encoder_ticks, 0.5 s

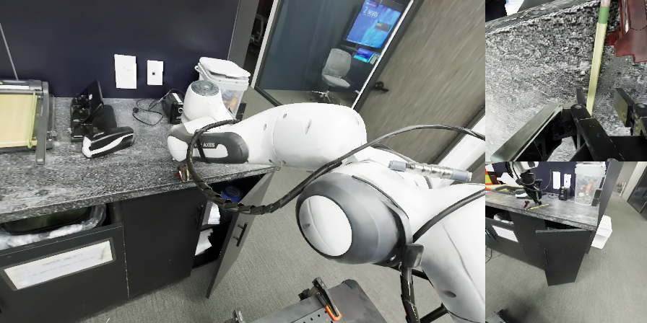R joints 13 63 0 -57 -12 141 28, 852 175 33, 37 -4 -93, 13 99 0, 36. Camera 185 362 566, 69 -43 -58, -36 -90 24
2196,2768,2046,1399,1916,3651,2363,36

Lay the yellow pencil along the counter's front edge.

2200,2757,2037,1383,1917,3653,2367,36
